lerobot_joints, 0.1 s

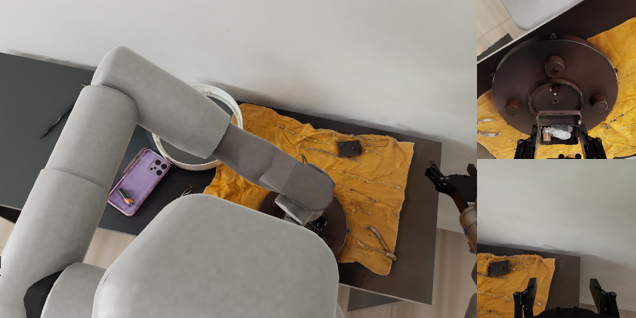R joints -23 29 24 -124 23 49 18, 426 -353 179, 81 14 -57, 16 -99 0, 70. L joints -90 -1 115 -97 21 -11 -62, 286 -97 79, 16 -7 -98, 43 90 0, 52. Camera 19 -18 1023, 35 9 -93, 25 -97 0
{"right_j1.pos": -23.3, "right_j2.pos": 29.1, "right_j3.pos": 23.9, "right_j4.pos": -124.3, "right_j5.pos": 22.8, "right_j6.pos": 49.4, "right_j7.pos": 17.9, "right_grip.pos": 100, "left_j1.pos": -89.6, "left_j2.pos": -1.1, "left_j3.pos": 114.6, "left_j4.pos": -97.0, "left_j5.pos": 20.6, "left_j6.pos": -11.1, "left_j7.pos": -62.4, "left_grip.pos": 74}

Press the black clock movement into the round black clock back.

{"right_j1.pos": -23.3, "right_j2.pos": 29.1, "right_j3.pos": 23.9, "right_j4.pos": -124.3, "right_j5.pos": 22.8, "right_j6.pos": 49.4, "right_j7.pos": 17.9, "right_grip.pos": 100, "left_j1.pos": -89.4, "left_j2.pos": -1.2, "left_j3.pos": 114.5, "left_j4.pos": -97.0, "left_j5.pos": 20.7, "left_j6.pos": -11.0, "left_j7.pos": -62.3, "left_grip.pos": 17}
